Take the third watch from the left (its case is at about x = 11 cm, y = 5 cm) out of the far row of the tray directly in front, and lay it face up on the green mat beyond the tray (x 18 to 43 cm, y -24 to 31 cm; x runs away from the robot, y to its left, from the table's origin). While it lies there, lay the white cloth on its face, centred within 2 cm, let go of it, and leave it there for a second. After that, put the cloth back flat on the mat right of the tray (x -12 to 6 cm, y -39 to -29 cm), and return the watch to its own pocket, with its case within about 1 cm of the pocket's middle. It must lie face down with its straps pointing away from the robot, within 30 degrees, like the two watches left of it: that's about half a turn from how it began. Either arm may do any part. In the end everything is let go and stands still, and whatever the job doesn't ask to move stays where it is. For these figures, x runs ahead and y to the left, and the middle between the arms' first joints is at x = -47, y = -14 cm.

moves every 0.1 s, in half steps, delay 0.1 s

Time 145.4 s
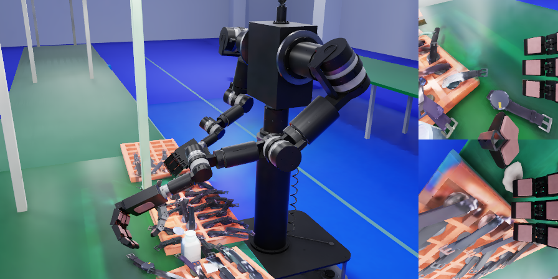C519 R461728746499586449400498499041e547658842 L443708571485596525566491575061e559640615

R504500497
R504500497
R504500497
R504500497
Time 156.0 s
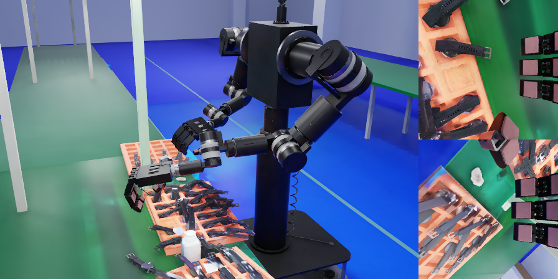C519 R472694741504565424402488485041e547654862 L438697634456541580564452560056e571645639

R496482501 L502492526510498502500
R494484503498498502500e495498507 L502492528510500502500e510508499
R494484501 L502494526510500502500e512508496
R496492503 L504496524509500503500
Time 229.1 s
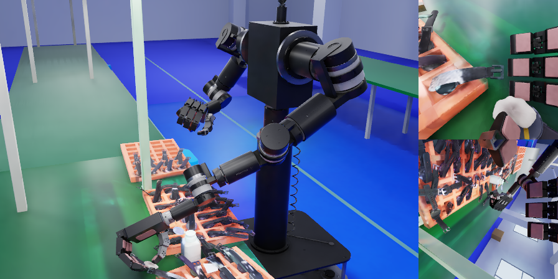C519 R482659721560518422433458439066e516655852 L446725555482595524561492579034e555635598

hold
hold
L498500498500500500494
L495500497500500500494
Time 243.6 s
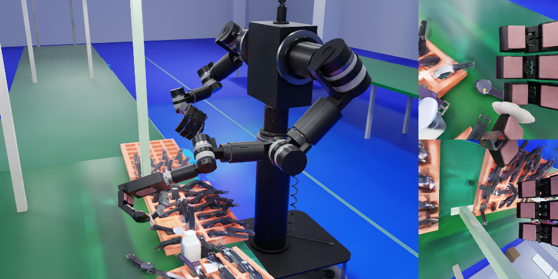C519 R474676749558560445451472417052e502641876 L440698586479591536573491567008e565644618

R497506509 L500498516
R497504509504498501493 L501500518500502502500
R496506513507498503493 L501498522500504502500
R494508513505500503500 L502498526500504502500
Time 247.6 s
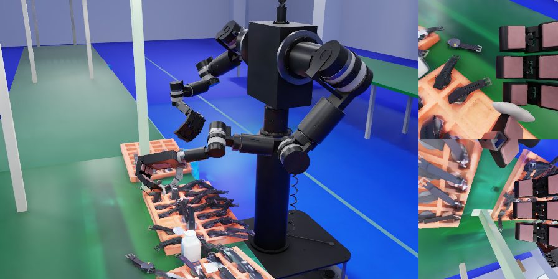C519 R470683762553575461459482410045e499634883 L447695638485587546588491546008e577650636

L506500527502504500500e507506495
L504498524
L506500525500504502500
L506500527
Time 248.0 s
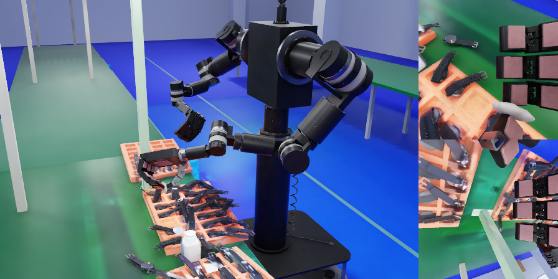C519 R470683762553575461459482410045e499634883 L448694644486587547590491543008e578650637

L506500527502504500500
L503500518e501502494
L504500516500502500500
L505500521500504500500
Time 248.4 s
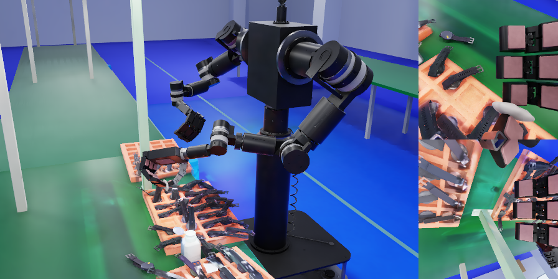C519 R470683762553575461459482410045e499634883 L449694648487587548591491541008e579651637

L508500529500504500500
L508500527500504500500
L506500527502504500500e506504497
L506500527502504502500
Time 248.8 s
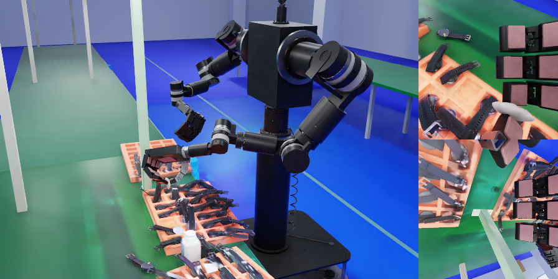C519 R470683762553575461459482410045e499634883 L450694655488586550592490538008e580651639

L506500525500504502500
L508502525500504500500
L504500516
L507500517500504500500
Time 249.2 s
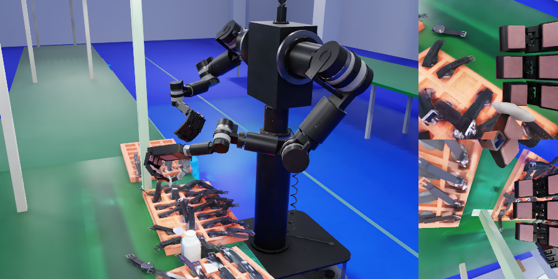C519 R470683762553575461459482410045e499634883 L451694659489586550593491536008e581651639

L508500523
L508502525502504500500
L510502529e503504493
L510500527500504500500
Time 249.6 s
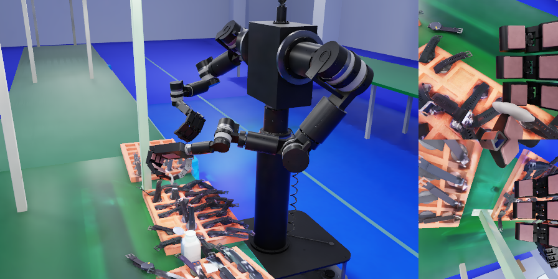C519 R470683762553575461459482410045e499634883 L453695665491585552594490534008e582652639

L508500523498506500500
L508500525502506500500
L508500527
L504502516
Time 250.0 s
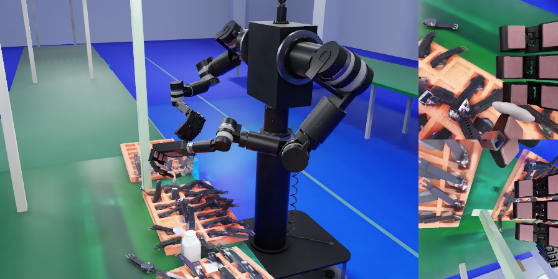C519 R470683762553575461459482410045e499634883 L455694670492585552595490530008e583652639

L507502517500504500500
L508500523
L508500525500504500500
L510502527502504500500e501502496
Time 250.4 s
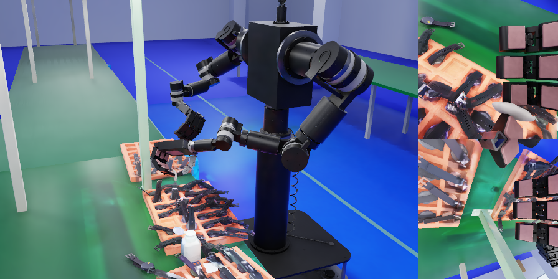C519 R470683762553575461459482410045e499634883 L456695675494585552596490527008e584652640

L510502527502504500500
L508500525500506500500
L508500525
L508500525500504500500
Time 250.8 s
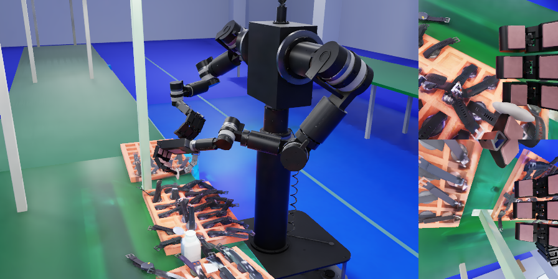C519 R470683762553575461459482410045e499634883 L458695680496585553596490524008e584652640

L507502517
L507502517500504500500
L508500523
L508500525502504500500
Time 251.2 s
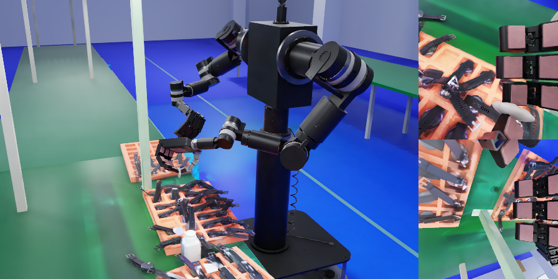C519 R470683762553575461459482410045e499634883 L460695685497585553597490522008e584652641

L508502527e498504488
L508502525500504500500e499504490
L508502525498506502500
L510502527502506500500
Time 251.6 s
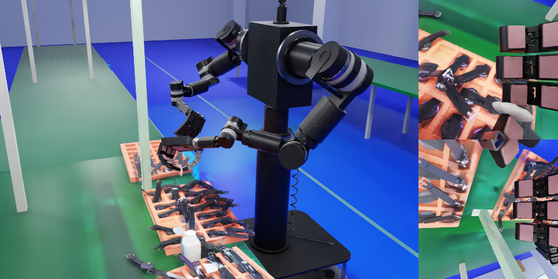C519 R470683762553575461459482410045e499634883 L462695691499584554598490518008e584652641

L510502527
L504500514
L504502516502502500500
L508504523502504500500
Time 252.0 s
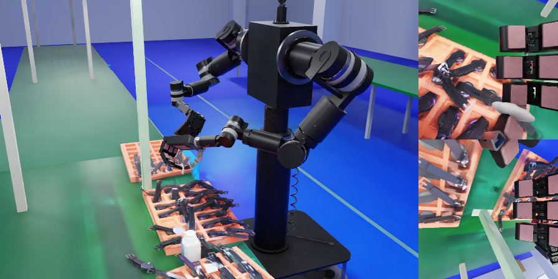C519 R470683762553575461459482410045e499634883 L463696695500583555598489516008e584652642

L508504525500506500500
L508504525
L508504525500504500500
L510506529502504500500e495500493
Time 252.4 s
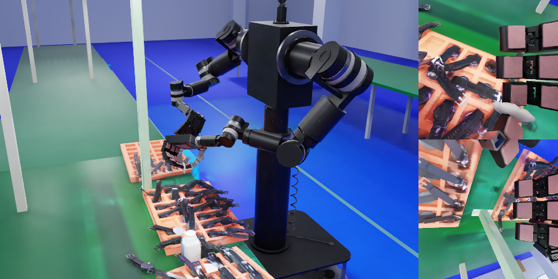C519 R470683762553575461459482410045e499634883 L465697701503583555599489512008e584652642

L508504527502504500500e495500493
L505504518
L505504519500504500500
L508506525
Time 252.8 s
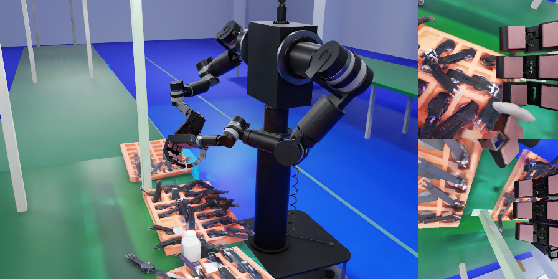C519 R470683762553575461459482410045e499634883 L466698706504583556599489509008e583652642

L508506525500504500500
L508506527502506500500e493498495
L508506525
L508506525500504500500
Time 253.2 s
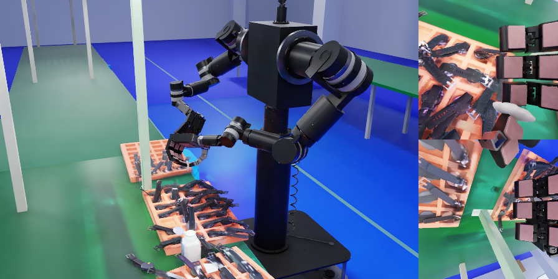C519 R470683762553575461459482410045e499634883 L468699711506582556599489507008e582652643

L508506527502506500500
L505504518
L505506518500502500500
L508508523500504500500
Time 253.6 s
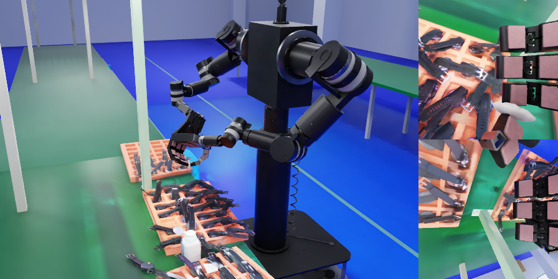C519 R470683762553575461459482410045e499634883 L470700716508582557599488504008e581651643

L508508525500506500500
L506508525500506500500
L506508525502504500500
L508508523502504500500
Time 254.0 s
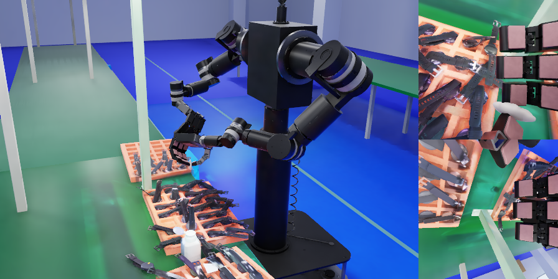C519 R470683762553575461459482410045e499634883 L471702721510582557599488500008e580650644

L507508517
L504510514
L504514514
L504516512500502498500
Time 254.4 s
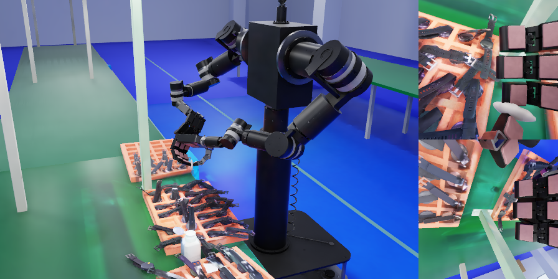C519 R470683762553575461459482410045e499634883 L472704724511581557599488498008e578650645

L502514512
L501512510
L503512510
L501508508
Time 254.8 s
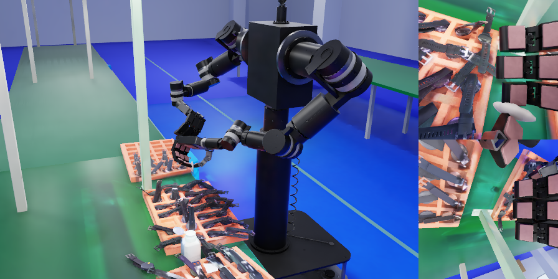C519 R470683762553575461459482410045e499634883 L473707727512581557599487498008e577649645

L501508504
L500510502e505498509
L500510502e506498511
L503508506
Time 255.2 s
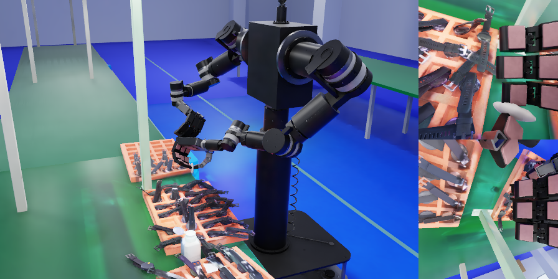C519 R470683762553575461459482410045e499634883 L473709728512581557599488497008e577648647

L500508502
L500506502
L500506502
L500506502
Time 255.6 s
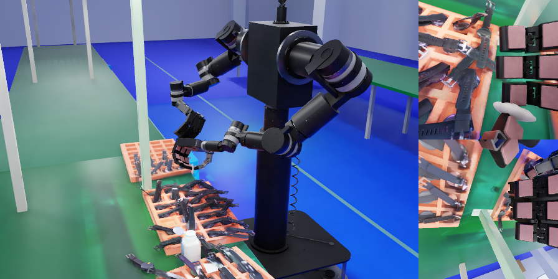C519 R470683762553575461459482410045e499634883 L473711728512581557599487498008e576648647

L500506502
L500504500
L500504500e507500509
L500504502e508498511
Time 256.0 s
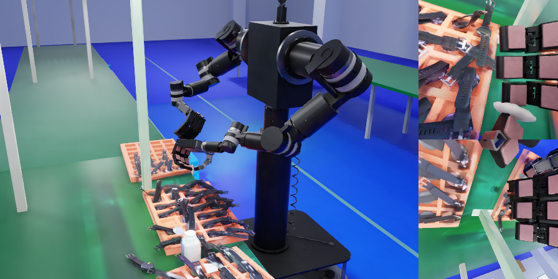C519 R470683762553575461459482410045e499634883 L473712728511582556599488497008e576648647

L503504506
L500504500
L500504500
L500506500
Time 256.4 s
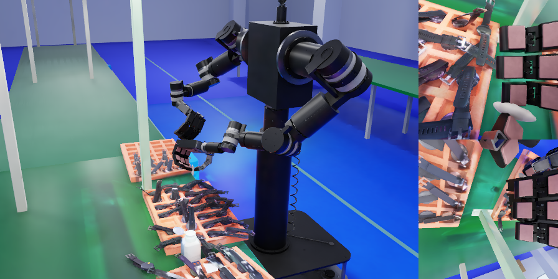C519 R470683762553575461459482410045e499634883 L473713729512581557599487498008e576647648

L500506500
L500504502e505498509
Le508498511
hold
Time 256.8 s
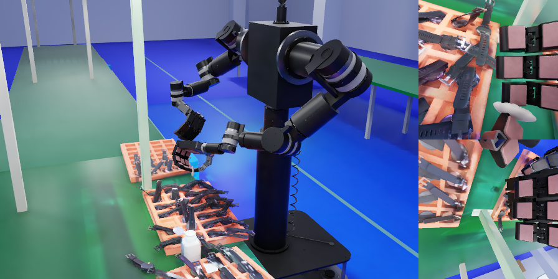C519 R470683762553575461459482410045e499634883 L473714729512581557599487498008e576647648

hold
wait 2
L500504500
L500504500
L500504500
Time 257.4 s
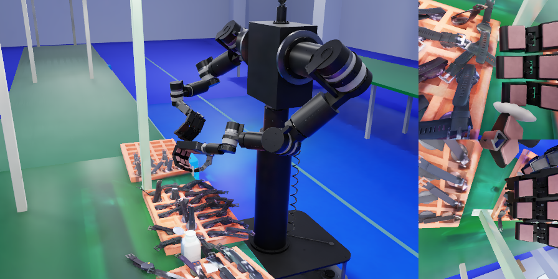C519 R470683762553575461459482410045e499634883 L473714729512581557599487498008e576647649

L500504500
L498504500
L498506500
L500504500
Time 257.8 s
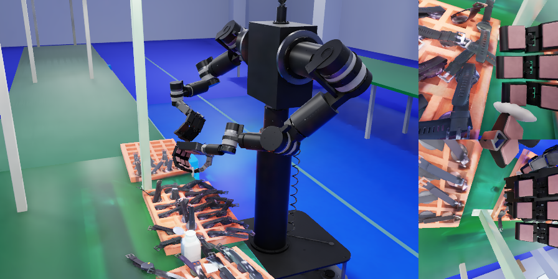C519 R470683762553575461459482410045e499634883 L473715729512581557599487498008e575647648

L500504500e505498509
L500504500e506498511
L502504502
L500506500
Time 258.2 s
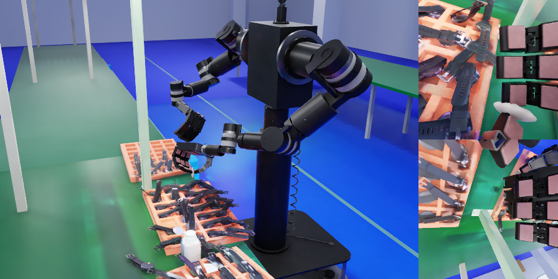C519 R470683762553575461459482410045e499634883 L473716729512581557599487498008e575647649

L498506500
L498504500
Le506498511
L500502500e508498513
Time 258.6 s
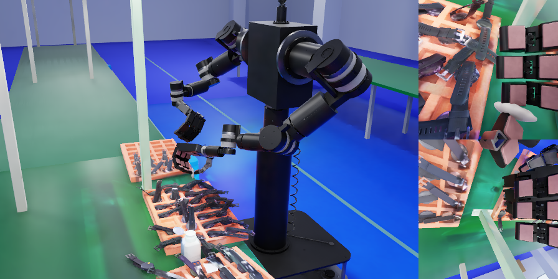C519 R470683762553575461459482410045e499634883 L473717729511582556599488497008e574646648

L502506502
L500506502
L500504500
L500504500
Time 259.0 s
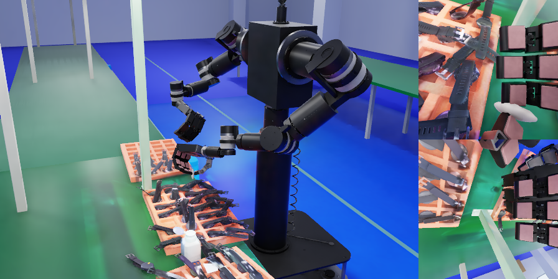C519 R470683762553575461459482410045e499634883 L473718730512581557599487498008e574646649

L500504500
L500504500
L498504500e503498510
L498504500e504496512
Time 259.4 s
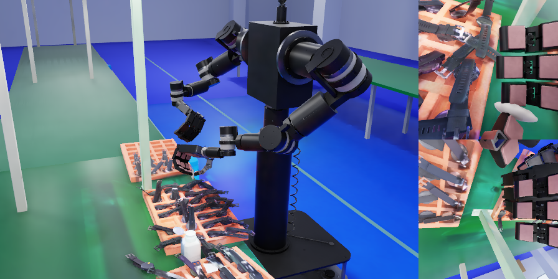C519 R470683762553575461459482410045e499634883 L473719729511582556599488497008e573646649

L502506502
L500506500
L500504500
L500504502
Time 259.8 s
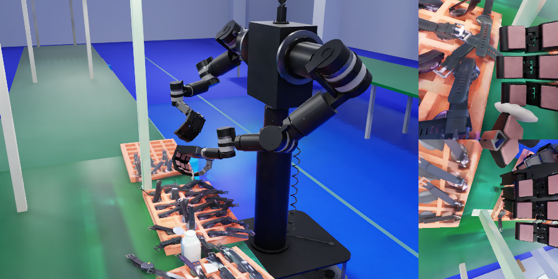C519 R470683762553575461459482410045e499634883 L473720730512581557599487498008e573645650

hold
L500502500
L500504500
L500504500
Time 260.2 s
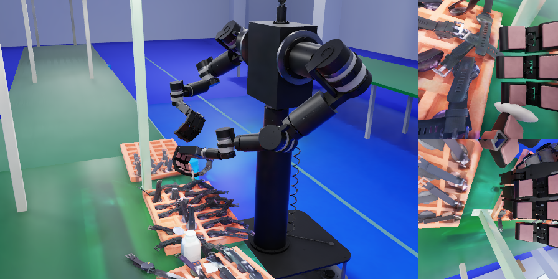C519 R470683762553575461459482410045e499634883 L473721730512581557599487498008e572645650

L500504500
L498504500
L498504502
L500504502
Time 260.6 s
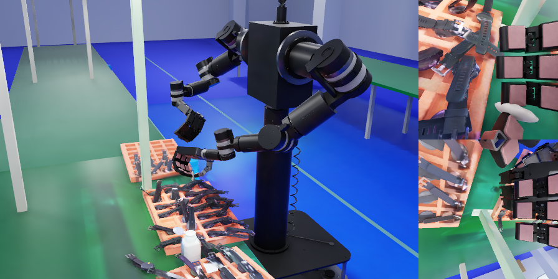C519 R470683762553575461459482410045e499634883 L473722730512581557599488497008e572644651

L500504500
L500504500
L500504500
L500504500
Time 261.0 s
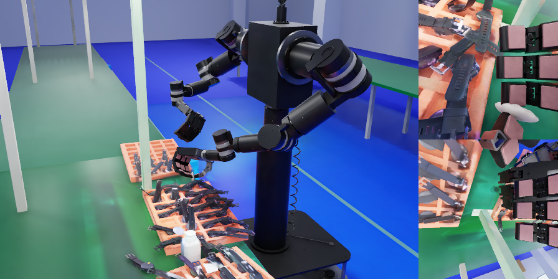C519 R470683762553575461459482410045e499634883 L473723730512581557599487498008e571644651

L498504500
L498504500
L500504502
L500506502
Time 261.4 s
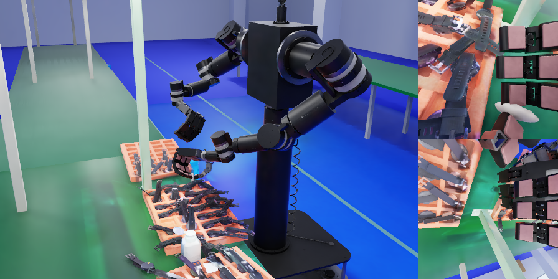C519 R470683762553575461459482410045e499634883 L473724730512581557599487498008e571643652

L500504500
L500504500
L500504500
L500502502
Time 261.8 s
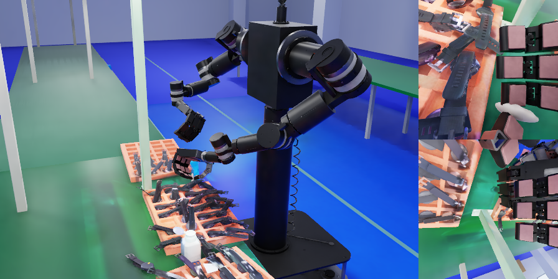C519 R470683762553575461459482410045e499634883 L473725730512581557599487498008e570642653

L498504500
L498504500
L500504500
L500504500
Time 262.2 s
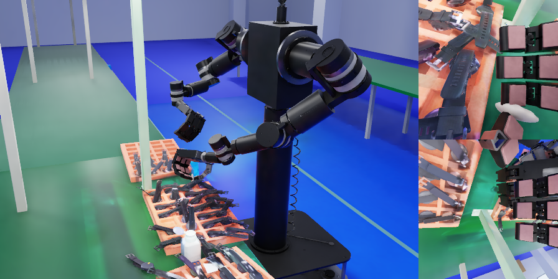C519 R470683762553575461459482410045e499634883 L473726730512581557599487497008e569641654

L500504500
L498504500
hold
hold
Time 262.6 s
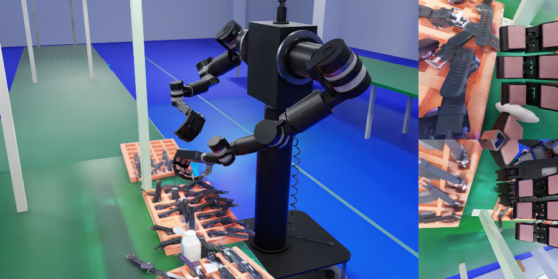C519 R470683762553575461459482410045e499634883 L473726730512581557599487498008e568641653

hold
hold
hold
Le505500507
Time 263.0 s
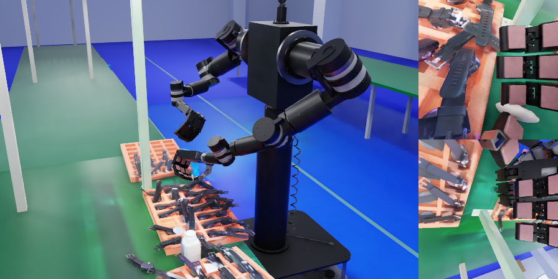C519 R470683762553575461459482410045e499634883 L473726730512581557599487498008e567641652

hold
L502500500
L500500498500500500510
L498502498500500500510
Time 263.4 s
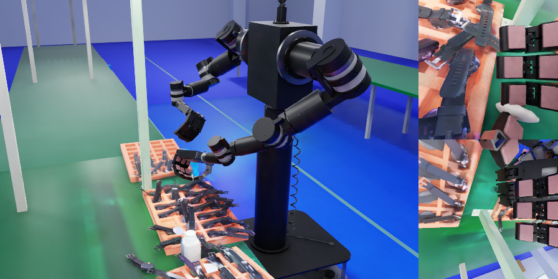C519 R470683762553575461459482410045e499634883 L473726730512581557599487497016e567641652

L496500499
L496500499500500500505
L496500499500500500507
L496500499
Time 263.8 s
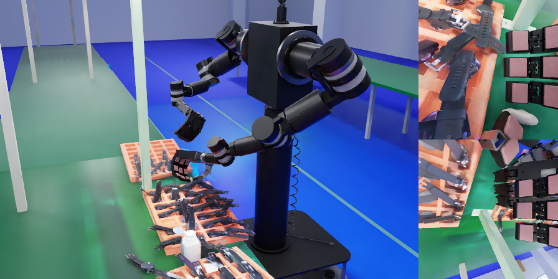C519 R470683762553575461459482410045e499634883 L472726730512581557599487498025e566641651

L496500499500500500506
L496502499500500500506
L497500496
hold
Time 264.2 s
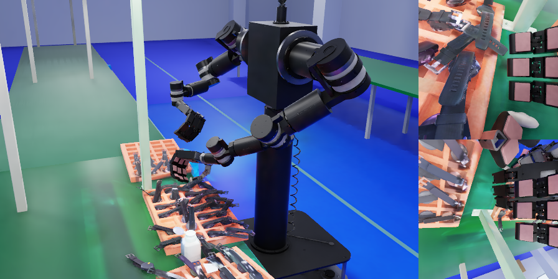C519 R470683762553575461459482410045e499634883 L471726729512581557599487498029e565641650

hold
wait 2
L502488500
L502476500
L499474496
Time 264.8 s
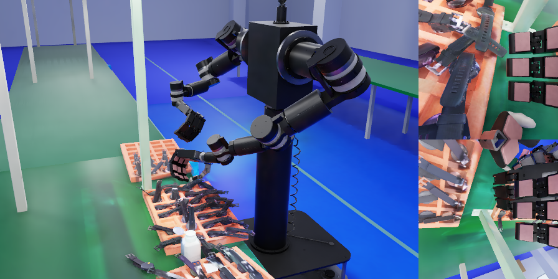C519 R470683762553575461459482410045e499634883 L472724729512581558599487498029e565642647

L499474496
L499472496e511512480
L499472496
L499478496
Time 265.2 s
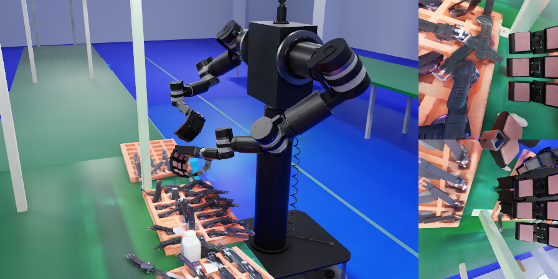C519 R470683762553575461459482410045e499634883 L471719729512580559599487498029e566644642

L501478496e563516557
L505476495e556512548
L505480495
L502476498
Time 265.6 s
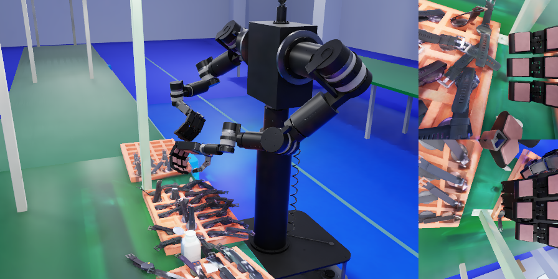C519 R470683762553575461459482410045e499634883 L472713728512581557599487497029e576647650

L501474496
L501472496
L502482498
L501484494
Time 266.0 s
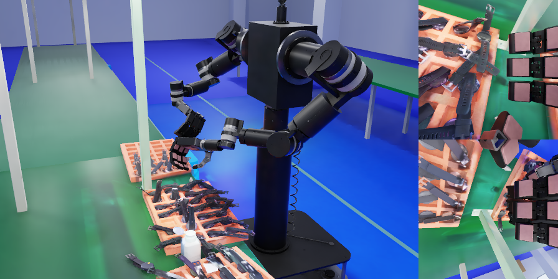C519 R470683762553575461459482410045e499634883 L472708727512581557599487498029e580647652

L500478490
L500476488
L501482492
L498488486500498502496e504508487
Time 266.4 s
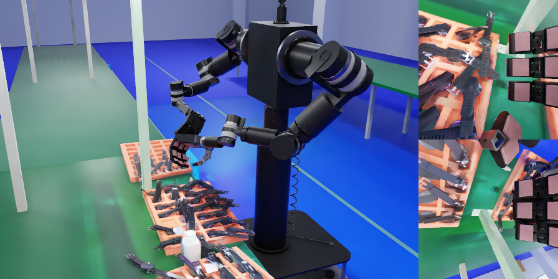C519 R470683762553575461459482410045e499634883 L472704725512581557599487498029e582648652

L496488476498496502500e506508483
L496490472
L496490474498496500500
L496490474
